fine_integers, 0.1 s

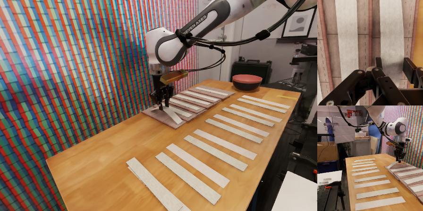R 709 230 63, -2 -3 -100, -2 100 -3, 33. Camera 187 673 396, 71 -56 -43, -65 -76 -9
70949,23035,6314,264,-31222,431,3310

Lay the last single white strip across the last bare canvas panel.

71302,23641,4657,280,-31322,367,3
